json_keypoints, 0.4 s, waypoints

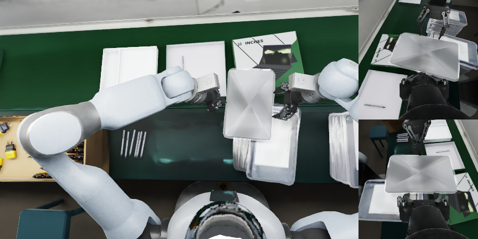R 414 -177 205, 4 39 -92, 100 -9 0, 82. L 426 -12 205, 8 -47 -88, -99 -16 0, 0. Camera 135 5 1192, 23 15 -96, 3 -99 -14
{"right": {"points": [409.0, -223.6, 315.5, 363.1, -172.4, 204.9, 464.2, -181.5, 205.3]}, "left": {"points": [416.3, 43.5, 310.3, 415.8, -13.9, 204.5, 435.5, -10.7, 204.5]}}

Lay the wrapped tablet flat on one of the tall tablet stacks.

{"right": {"points": [354.7, -245.3, 316.8, 310.9, -191.8, 206.7, 410.5, -200.8, 208.1]}, "left": {"points": [364.1, 6.8, 314.0, 363.4, -52.7, 209.4, 383.2, -50.2, 209.7]}}
